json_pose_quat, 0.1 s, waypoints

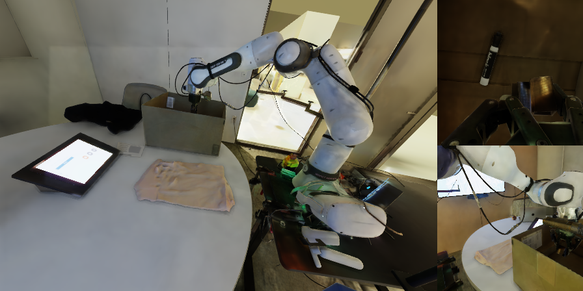R 662 -315 154, -2 1 -100, -14 99 1, 42. Camera 442 538 513, 3 -85 -52, -98 -13 15
{"arm": {"position": [0.662, -0.315, 0.154], "rotation": [0.010, 0.071, -0.997, -0.006], "gripper": 0.042}}

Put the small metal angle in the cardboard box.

{"arm": {"position": [0.663, -0.323, 0.079], "rotation": [0.039, 0.079, -0.996, 0.003], "gripper": 0.002}}
